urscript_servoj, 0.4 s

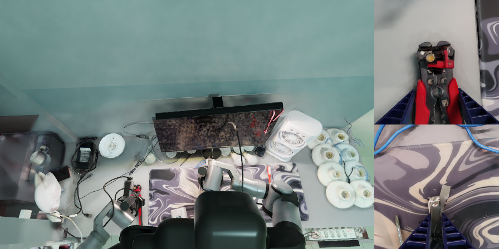R joints -47 -24 61 -101 -38 92 -15, 287 -38 16, 14 1 -99, 0 -100 -1, 16. L joints 27 60 -12 -129 26 54 52, 208 348 16, 38 0 -93, -1 -100 0, 63. Camera 60 54 1274, 41 2 -91, 1 -100 -2
servoj([-0.8280, -0.4201, 1.0609, -1.7550, -0.6670, 1.6115, -0.2698]) # right
rq_move(215) # right
servoj([0.4793, 1.0491, -0.2121, -2.2549, 0.4559, 0.9493, 0.9048]) # left
rq_move(101) # left

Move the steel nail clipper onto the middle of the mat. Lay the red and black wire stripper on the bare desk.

servoj([-0.8272, -0.4198, 1.0615, -1.7510, -0.6653, 1.6106, -0.2713]) # right
rq_move(255) # right
servoj([0.4743, 1.0449, -0.2155, -2.2434, 0.4533, 0.9417, 0.9086]) # left
rq_move(203) # left
